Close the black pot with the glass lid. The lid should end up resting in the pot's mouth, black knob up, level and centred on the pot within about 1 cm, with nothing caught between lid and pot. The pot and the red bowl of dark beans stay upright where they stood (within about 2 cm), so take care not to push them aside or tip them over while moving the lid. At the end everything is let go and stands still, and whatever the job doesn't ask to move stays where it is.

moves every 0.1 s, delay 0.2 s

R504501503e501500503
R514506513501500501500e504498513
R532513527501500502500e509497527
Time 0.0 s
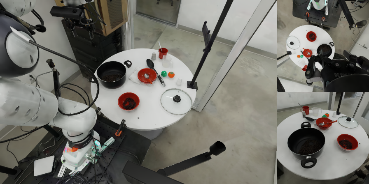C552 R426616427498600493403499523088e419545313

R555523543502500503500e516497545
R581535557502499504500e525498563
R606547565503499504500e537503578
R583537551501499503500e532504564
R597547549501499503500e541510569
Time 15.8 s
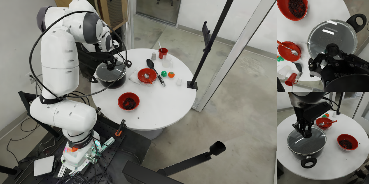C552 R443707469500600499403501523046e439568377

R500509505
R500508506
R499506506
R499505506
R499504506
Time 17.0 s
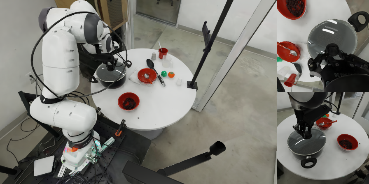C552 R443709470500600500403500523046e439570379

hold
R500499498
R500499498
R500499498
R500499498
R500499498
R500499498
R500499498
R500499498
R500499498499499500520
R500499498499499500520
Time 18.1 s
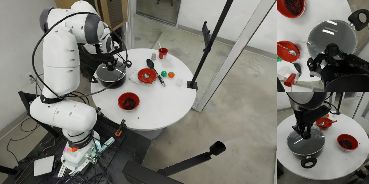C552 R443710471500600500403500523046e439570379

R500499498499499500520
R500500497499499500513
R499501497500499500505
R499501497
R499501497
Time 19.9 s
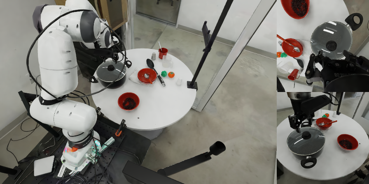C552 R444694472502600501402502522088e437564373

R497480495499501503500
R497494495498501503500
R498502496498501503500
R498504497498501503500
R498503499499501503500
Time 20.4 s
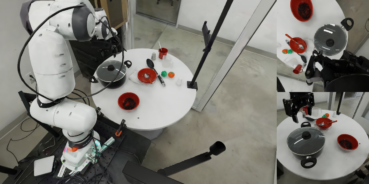C552 R444684471502600501403502522088e436559367

R498502500499501503500
R498501501
R499501501
R499501502
R499501502
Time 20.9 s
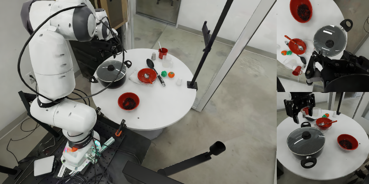C552 R443684470500600500403500523088e436559367

R499501503
R500501503
R500501503
R501501503
R501501503
R501500502
hold
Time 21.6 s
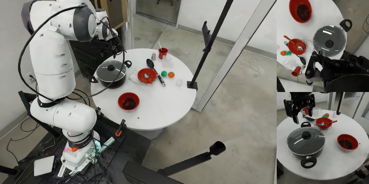C552 R443684470500600500403500523088e436559367

hold
hold
hold
hold
hold
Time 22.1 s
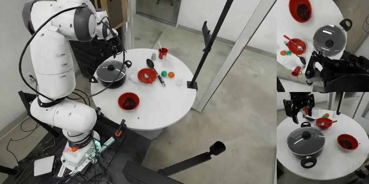C552 R443684471500600500403500523088e437560367

hold
hold
hold
hold
hold
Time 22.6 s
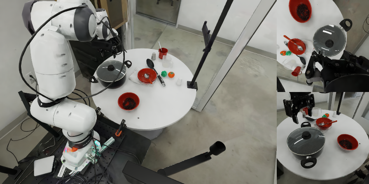C552 R443684471500600500403500523088e437560367

hold
hold
hold
hold
hold
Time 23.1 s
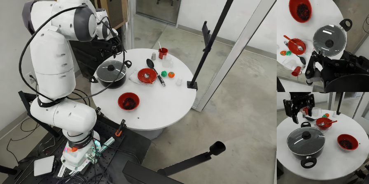C552 R443684471500600500403500523088e437560367

done
